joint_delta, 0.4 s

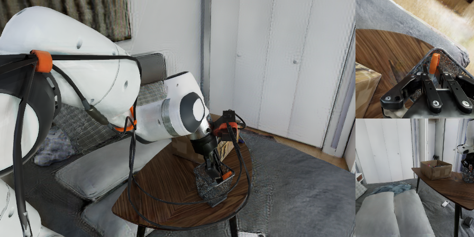R joints 12 -18 -17 -143 -33 134 -97, 473 -102 83, 16 -34 -93, -90 -43 1, 22. Camera -56 -337 581, 72 53 -46, 58 -81 -3

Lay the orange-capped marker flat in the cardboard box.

R494495502489494507517499
